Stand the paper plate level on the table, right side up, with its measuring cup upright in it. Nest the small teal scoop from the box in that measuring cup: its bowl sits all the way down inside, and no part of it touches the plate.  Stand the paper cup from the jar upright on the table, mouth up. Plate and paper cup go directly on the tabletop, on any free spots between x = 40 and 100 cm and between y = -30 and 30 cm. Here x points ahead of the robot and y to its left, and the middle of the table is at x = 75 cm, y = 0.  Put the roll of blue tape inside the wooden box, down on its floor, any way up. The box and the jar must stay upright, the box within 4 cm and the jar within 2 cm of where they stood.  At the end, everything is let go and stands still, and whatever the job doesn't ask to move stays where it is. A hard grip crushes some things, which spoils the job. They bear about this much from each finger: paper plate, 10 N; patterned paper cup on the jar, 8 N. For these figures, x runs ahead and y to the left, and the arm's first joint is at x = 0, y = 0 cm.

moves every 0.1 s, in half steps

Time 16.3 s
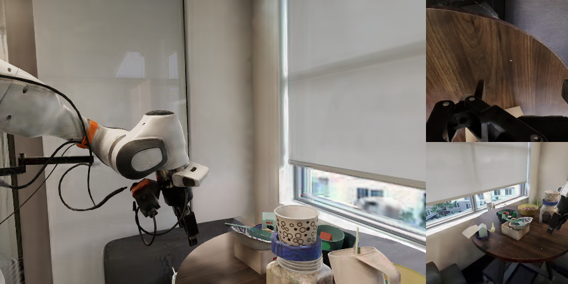C503 R482582442515595526462481591089e385493349

R514494498502508506460
R530488494505516509460
R551478490508530518460
R570468488512540523460
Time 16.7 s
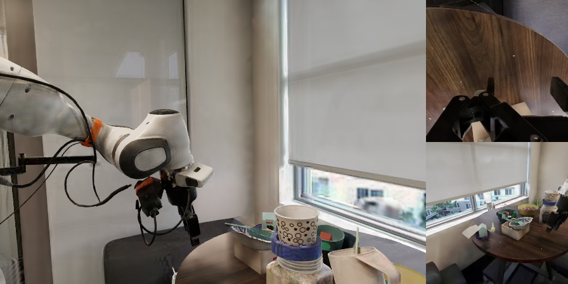C503 R486580440514595527470478593064e386493350

R580462487512544530464
R584462487512546532473
R585462491512546532482
R584462493512548532491
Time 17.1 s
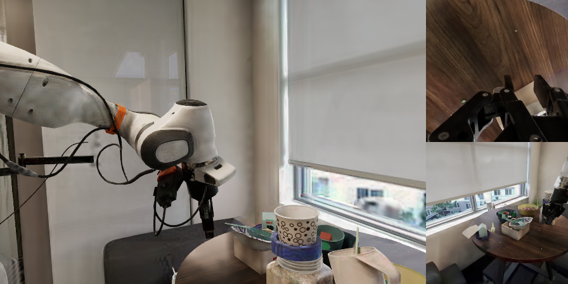C503 R496576438509595531492470595032e392492353

R582462494512548532500
R576464494512544532500
R558472498510534524500
R550474498507528523500
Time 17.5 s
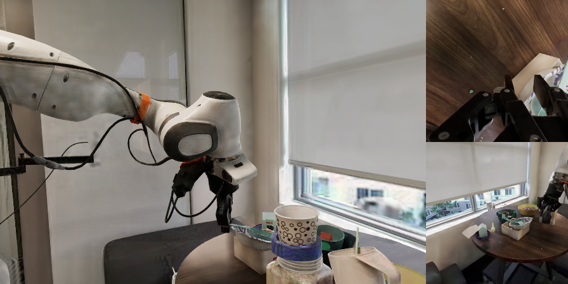C503 R507572436504593535516464592032e400491356

R542476499507526521500
R538476500506524519500
R535478499508520516500
R529482499505518515500
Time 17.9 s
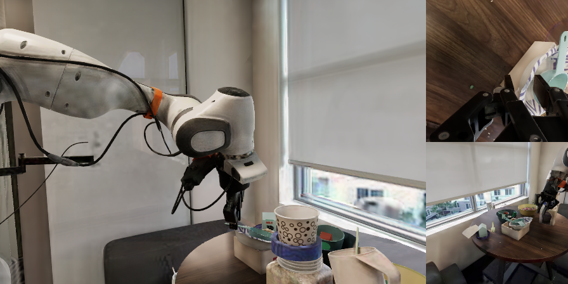C503 R513569435502592538530463588032e405491358

R519486500504512511500
R516486499504510511500
R515486499504510511500
R518484498504512511500
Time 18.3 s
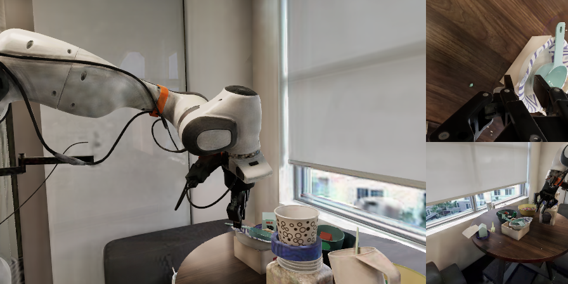C503 R515568435501592539535463586032e407491359

R520484498504514511500
R516486499504510511500
R510488499503508510500
R506490500502506508500
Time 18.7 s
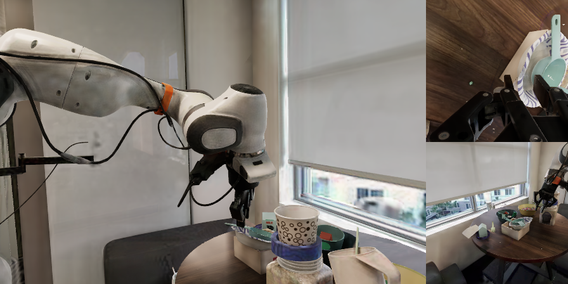C503 R517567435500592540539463584032e409491359

R503490501502504506500
R501490502502502506500
R501490502502502506500
R502492499
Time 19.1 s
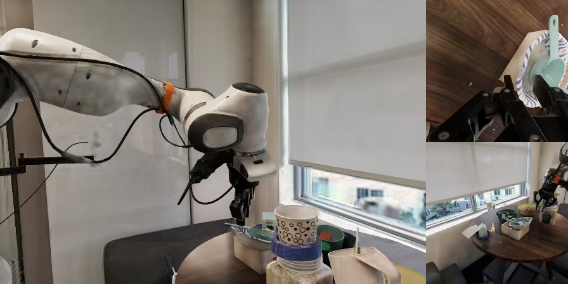C503 R517567435499591541541463584032e409491359

R502496499
hold
hold
hold
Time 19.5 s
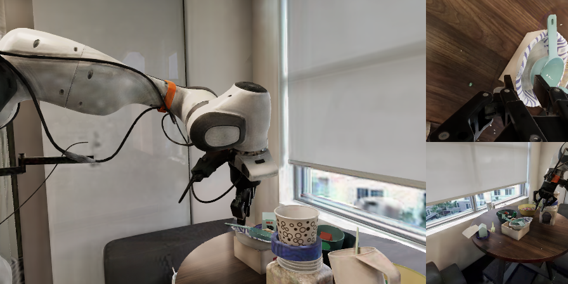C503 R518566435498591541542464583032e410491360

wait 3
R499506504503508495500
R499512509504516492500
R499524517506528485500
R494534521508536480500
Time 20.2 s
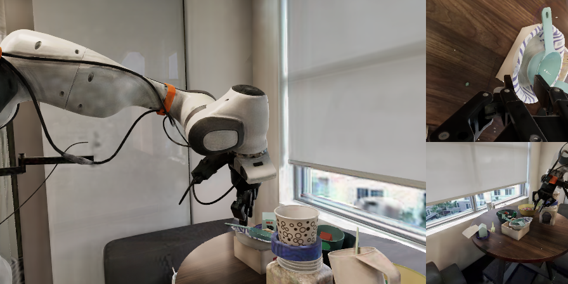C503 R520567436502591542546462580032e410491360

R487540523510540478500
R482542521510542478500
R485552520507530483500
R490560522504518486500
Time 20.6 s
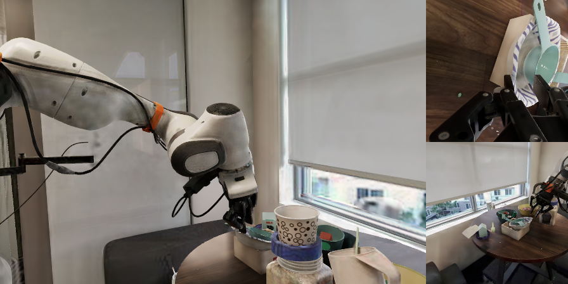C503 R520575442518588544558454568032e406491360

R500568525501510491500
R509572529502506493500
R510556524500502494500
R509546522500500494500
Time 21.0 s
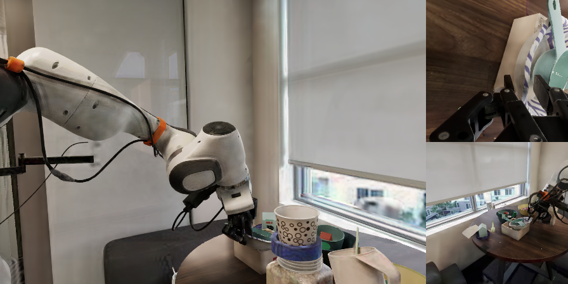C503 R521584445520588544560453566032e409491362

R509538520500500494500
R505522515500500494500
R504512511500498494500
R502504508502498493500
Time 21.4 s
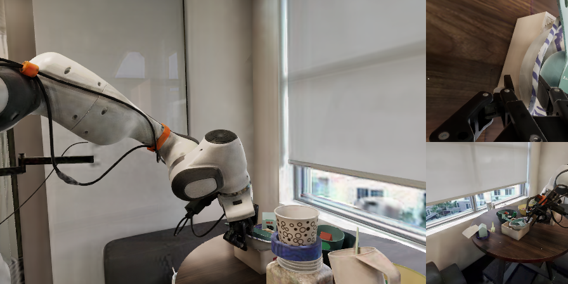C503 R521588446520588544560454565032e412492364

R502498508501498491500
R502498508501498491480
R502500506499496492480
R499502504500496494482
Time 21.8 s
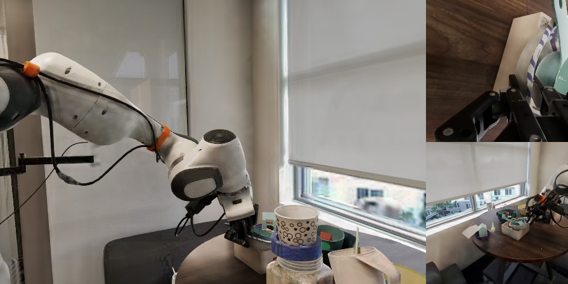C503 R522587448522587544559452565016e412492364

R498504501499498496492
R499498498503498491500
R499490498509498482500
R503480495512488479500
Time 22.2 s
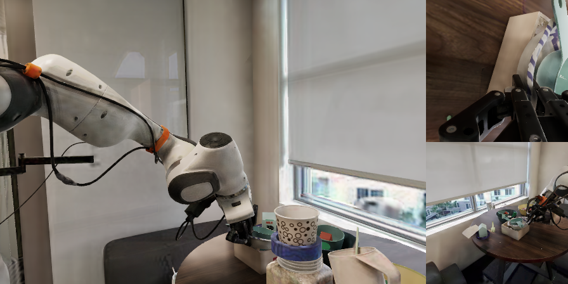C503 R523587449526584547555447565012e412492364

R501470491514478479500
R506458485513468481500
R511450482511460484500
R508454485509462489500
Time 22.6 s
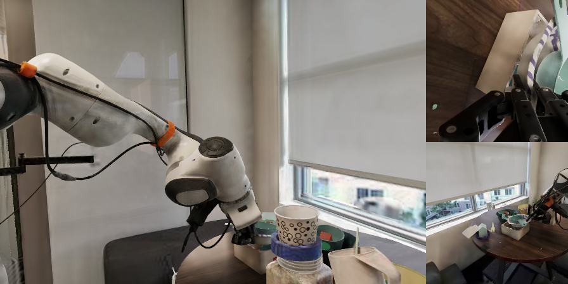C503 R525585447527579555540439568012e411492363

R504456492508464493500
R500464500507476496500
R495472504504484501500
R492478507503490501500
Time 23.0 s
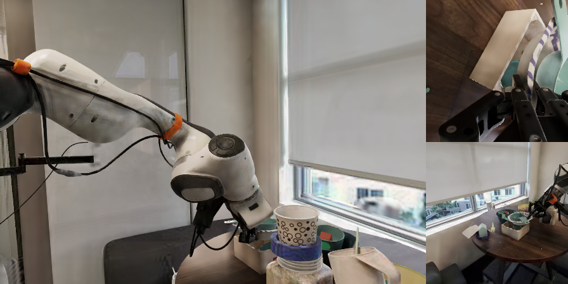C503 R527582445523577559530436571012e412492362

R492482507503494503500
R493482504503496503500
R492484502
R496484501
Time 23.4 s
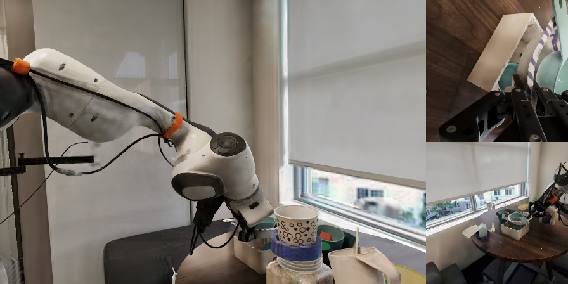C503 R526581446522577560529436571012e412492362

R496488499
R497492499
hold
hold
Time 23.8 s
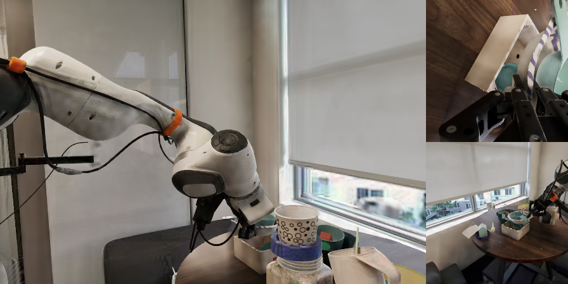C503 R526579446521576561529435571012e411492361

hold
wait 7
R474506485499492498500
R449508473501482496500
R424508460502474493500
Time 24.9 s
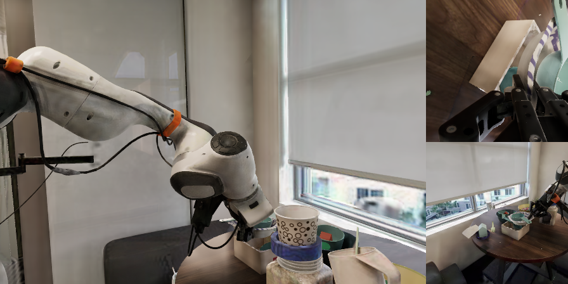C503 R523581445518577562525436572012e410491360

R409502452504472492500
R402498450506470492500
R421494463506478494500
R423506464506480492500
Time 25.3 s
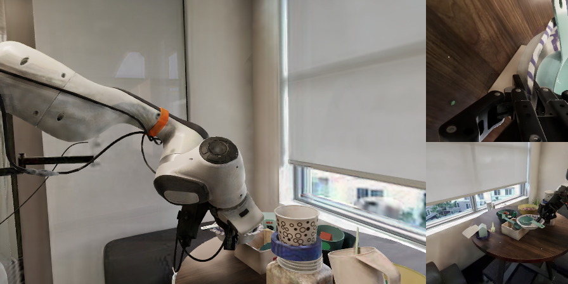C503 R511582438512575565514434574012e402491354

R423520464504478492500
R431524470504482494500
R448544475504488494500
R463554485503494497500
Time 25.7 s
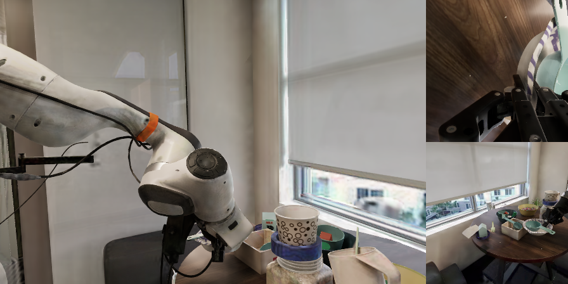C503 R502587434507574567506433574012e397491351

R475560489
R489558491
R501552496
R508546498500502494500
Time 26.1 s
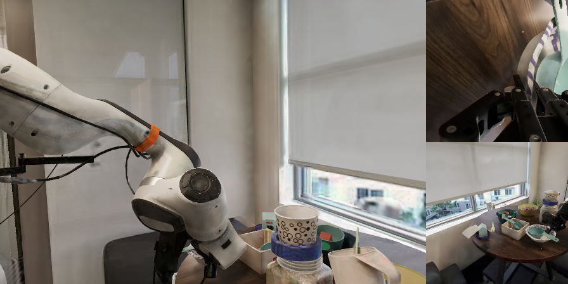C503 R498595433505573568505432573012e398491351

R512542498498502494500
R514536498498502494500
R514528498
R515524499
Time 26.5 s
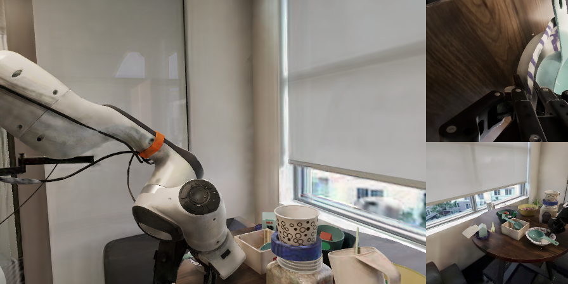C503 R497599432505573568504432573012e400491352

R515524499
R514526498
R516526497
R516522497
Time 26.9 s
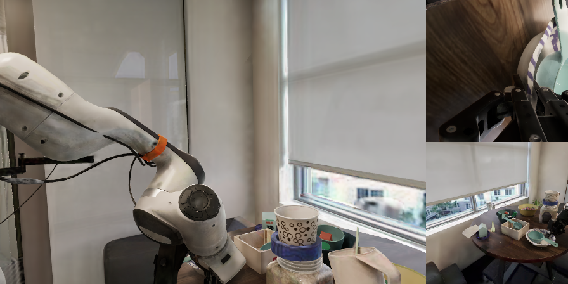C503 R497601433505573568504432573012e401491353

R516516497
R514512498
R514508498
R515508499499504496506
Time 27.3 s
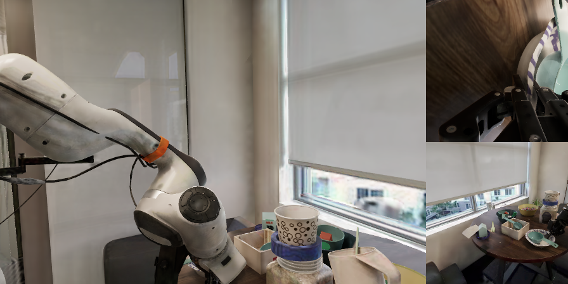C503 R498602432506573568504432573013e402491353

R512506498497502497506
R508506499497502499505
R506502500
R504500501
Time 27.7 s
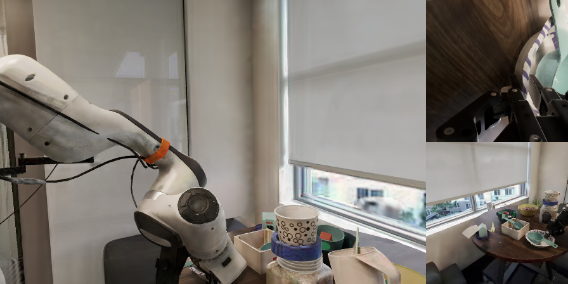C503 R499603432507574567504433574018e403491354

hold
hold
hold
hold
hold
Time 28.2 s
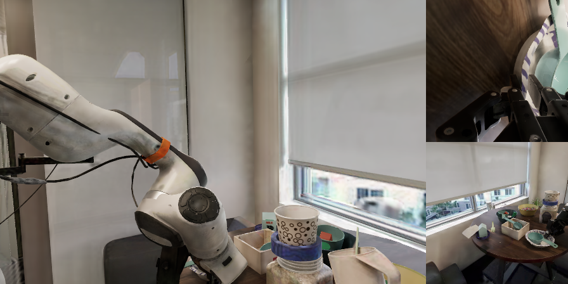C503 R500603432508574567504433574018e403491353

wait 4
R496488489
R495476478
R493456458
R489438440
R484422432
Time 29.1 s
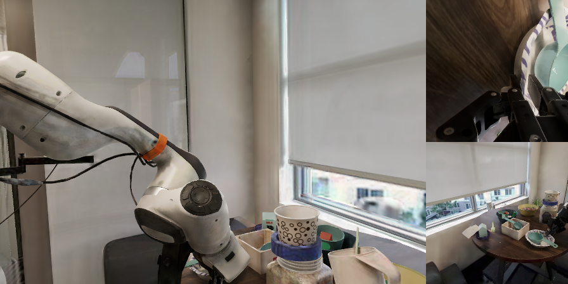C503 R501599428508575566503434575018e400491352

R478416427
R494416464
R515420501
R532434534501496502518
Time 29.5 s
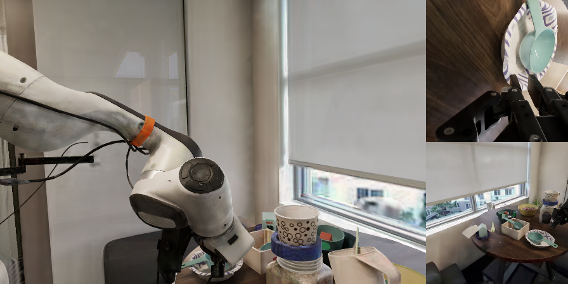C503 R503588423509574567503433574018e393492348

R547448552496494499518
R545466553492492501515
R548484556484486497507
R552496557476480491500
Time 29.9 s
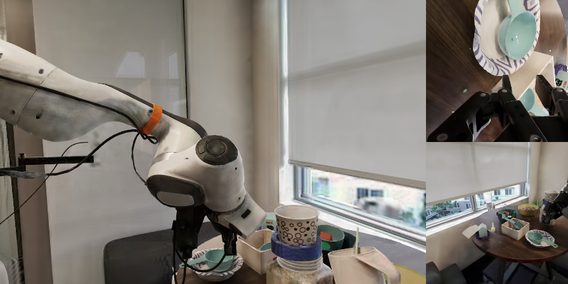C503 R510581431510576564497436577036e399491352

R557502557470476487500
R561504558465474482500
R564506559464474480500
R567506558463476478500
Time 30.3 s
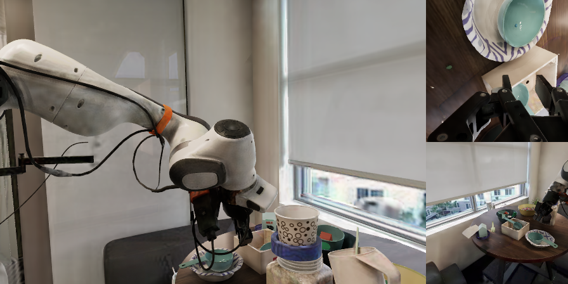C503 R518581439510585551479451585036e408491358

R567506558465476478500
R569504557465474478500
R569504557465474476500
R571504557465474476500
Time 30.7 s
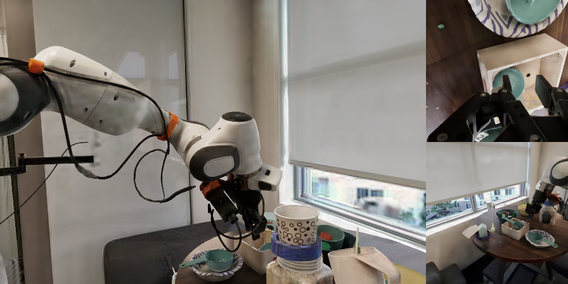C503 R527581447515592536461472588036e417493365

R571504557465476476500
R565504552468478479500
R553502539476484485500
R544502532479486488500
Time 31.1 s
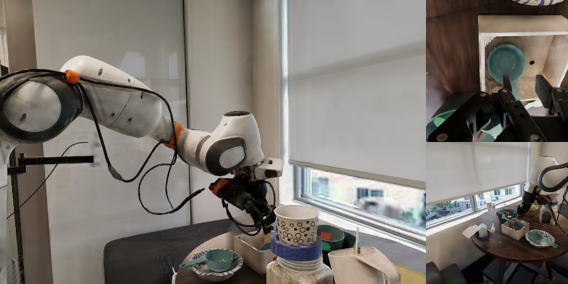C503 R535581454522594526450489586036e424495371

R537500522480488490500
R531498517480490492500
R526498515483492493500
R520498510484492495500
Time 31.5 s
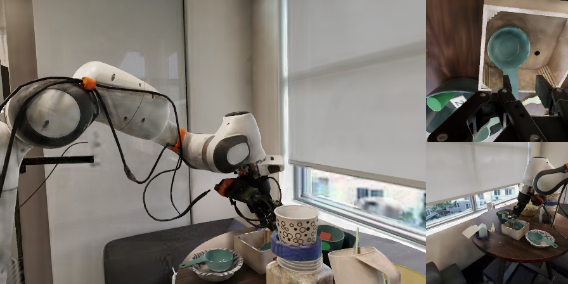C503 R540581459528594520443500582036e429498375

R514500504489496497500
R511500503489496499500
R511500501489498497500
R511498503487496498500
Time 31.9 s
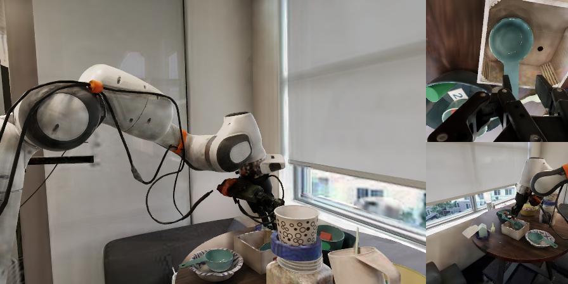C503 R542581461530594517440504580036e431499377

R511500503487496498500
R508500499489498499500
R505500496492500501500
R501500491494502502500
